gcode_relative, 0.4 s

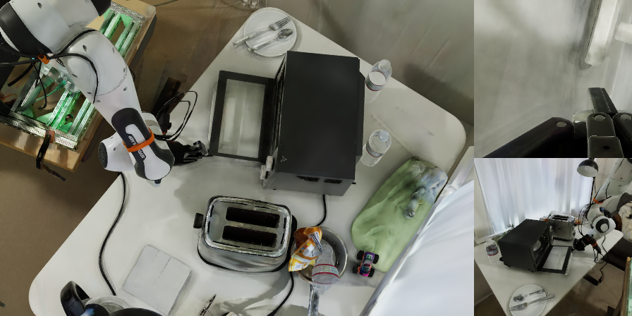R 458 -105 27, 62 49 -61, 48 38 79, 0. Camera 719 -508 1449, -12 28 -95, 92 38 0

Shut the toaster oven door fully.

G91 G1 X0.2 Y-0.3 Z1.5 A0.4 B-0.4 C-0.1 S0.0
